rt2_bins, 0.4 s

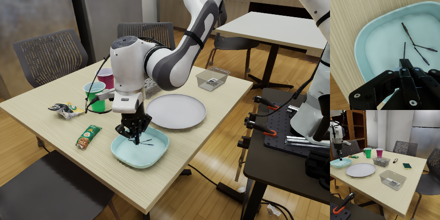R 548 311 51, -1 1 -100, -46 -89 -1, 3. Camera 215 790 583, 35 -74 -58, -91 -42 -1

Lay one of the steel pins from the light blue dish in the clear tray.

0 128 128 128 128 128 128 255
